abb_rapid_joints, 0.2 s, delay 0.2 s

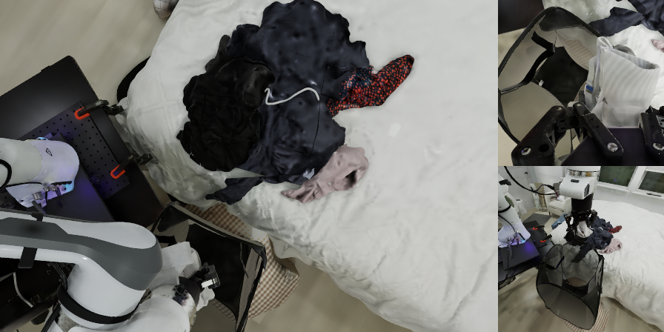R joints -22 -3 -40 -127 3 125 40, 260 -456 450, 8 3 -100, 96 -25 7, 51. Camera 476 -345 1136, 2 3 -100, 84 -54 0
MoveAbsJ [-22.1,-2.9,-39.7,-126.6,2.9,125.1,39.7], vmax, fine, tool0;
g_MoveTo 51.0;

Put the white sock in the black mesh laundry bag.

MoveAbsJ [-25.4,1.1,-42.4,-123.3,2.6,124.4,55.1], vmax, fine, tool0;
g_MoveTo 14.3;
